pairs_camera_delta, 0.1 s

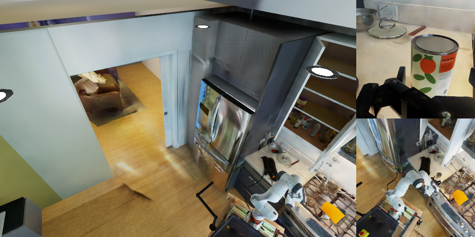R 1359 785 2060, 58 -38 73, 81 37 -45, 88. Camera 2027, 0 -76 -65

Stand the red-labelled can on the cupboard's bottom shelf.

position x=+26 y=-15 z=+32 rotation rx=-0.5 ry=-0.7 rz=+1.0
